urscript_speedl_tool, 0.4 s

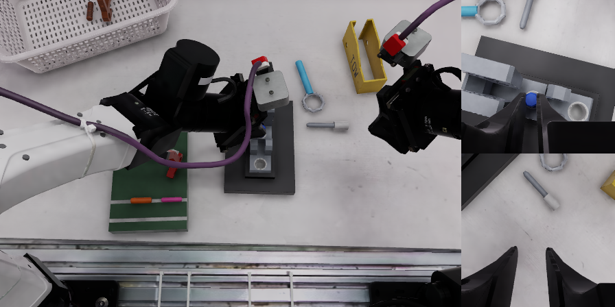R 219 539 259, -49 71 51, 72 -1 70, 26. L 45 604 278, 83 52 20, 23 1 -97, 12. Camera 690, -1 93 36, 100 1 0

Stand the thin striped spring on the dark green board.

speedl(in_tool([0.000, 0.000, 0.000, 0.00, 0.00, 0.00]), a=5) # right
rq_move(177) # right
speedl(in_tool([0.068, 0.001, -0.048, 0.01, 0.00, 0.00]), a=5) # left
rq_move(248) # left
